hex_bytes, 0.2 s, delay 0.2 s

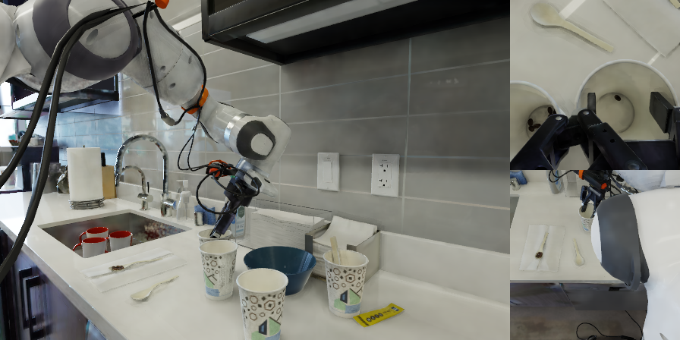R -110 249 752, -51 86 -5, -5 3 100, 52. Camera 350, 0 9 100, 100 1 0

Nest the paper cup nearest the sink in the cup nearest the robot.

8057FF8037F97EF80B611
